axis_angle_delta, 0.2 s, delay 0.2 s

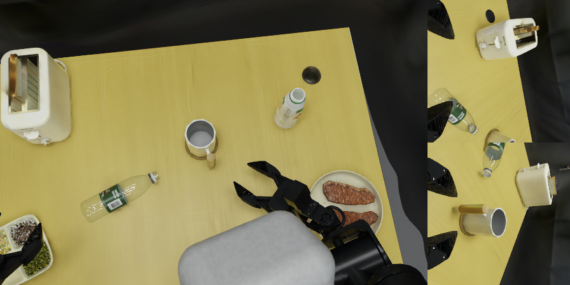R 310 -62 124, 62 63 -46, 71 -70 0, 55. L 263 456 225, 75 -29 -60, -36 -93 0, 92. Camera 148 34 1139, 24 -3 -97, -13 -99 0

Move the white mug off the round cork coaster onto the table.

right position: 0.8 2.2 -1.0; rotation: 0.18 -0.64 0.75 0.9; gripper: 5.5
